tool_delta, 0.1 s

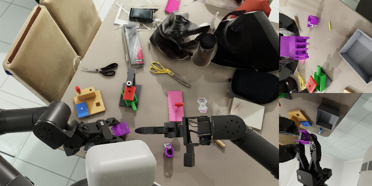R 11 907 258, -90 42 9, -43 -87 -24, 17. L -60 951 274, 51 80 31, -45 -5 89, 48. Camera 1164, 1 91 42, 100 -1 0

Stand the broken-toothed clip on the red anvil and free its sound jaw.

R500501504500500500499 L500500500500500500456
